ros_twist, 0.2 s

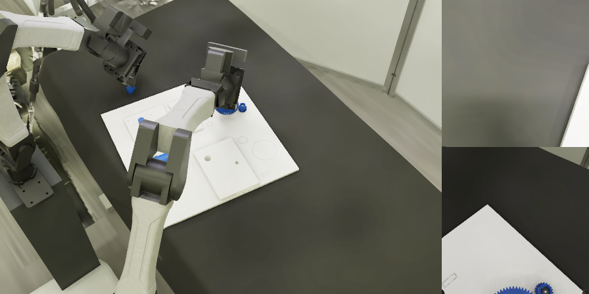R 504 83 71, 64 42 -65, 55 -84 0, 29. L 351 311 49, 52 10 -85, 18 -98 -1, 28. Camera -62 -598 1098, 37 45 -81, 78 -63 0

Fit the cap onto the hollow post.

right_twist: {linear: {x: 0.002, y: 0.001, z: -0.024}, angular: {x: 0.01, y: -0.01, z: 0.00}}
right_gripper: {position: 0.000}
left_twist: {linear: {x: 0.013, y: 0.006, z: -0.029}, angular: {x: 0.00, y: 0.00, z: 0.00}}
left_gripper: {position: 0.028}
